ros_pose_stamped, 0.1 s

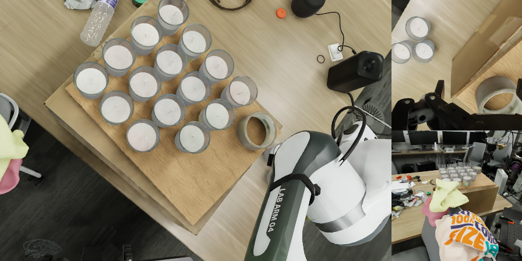R 478 -406 356, 8 0 -100, 4 100 0, 80. Camera 447 12 1114, 12 -25 -96, -1 -97 26
pose: {position: {x: 0.4775, y: -0.4059, z: 0.3563}, orientation: {x: 0.018, y: 0.999, z: 0.002, w: 0.041}}
gripper: {position: 0.0802}

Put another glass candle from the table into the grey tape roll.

pose: {position: {x: 0.4715, y: -0.4764, z: 0.3066}, orientation: {x: 0.013, y: 0.999, z: -0.001, w: 0.050}}
